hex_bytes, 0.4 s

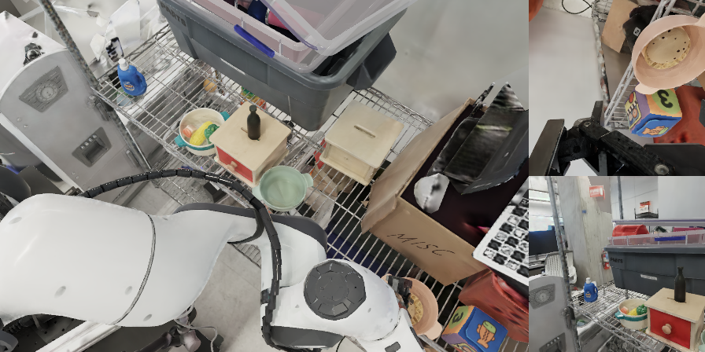R 250 743 67, 51 86 -4, 31 -14 94, 88. Camera 891, -1 89 46, 100 1 0

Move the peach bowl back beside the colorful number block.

8047FF803800800800000
